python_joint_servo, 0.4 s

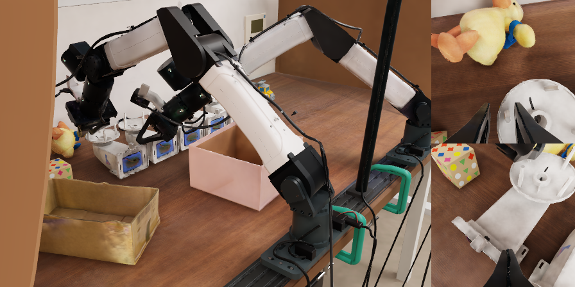R joints 45 144 114 -8 4 3, 477 207 80, 60 51 -62, 64 -77 0, 0. L joints 4 138 115 -32 7 12, 602 274 88, 58 -8 -81, -16 -99 -1, 23. Camera -289 807 480, 61 -69 -40, -75 -66 -1
right.servo_j([0.789, 2.516, 1.983, -0.145, 0.061, 0.051])
right.gripper.move(0.000)
left.servo_j([0.066, 2.405, 2.010, -0.550, 0.126, 0.203])
left.gripper.move(0.023)

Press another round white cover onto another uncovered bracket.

right.servo_j([0.834, 2.272, 1.773, -0.237, 0.138, 0.139])
right.gripper.move(0.015)
left.servo_j([0.066, 2.273, 1.922, -0.533, 0.170, 0.178])
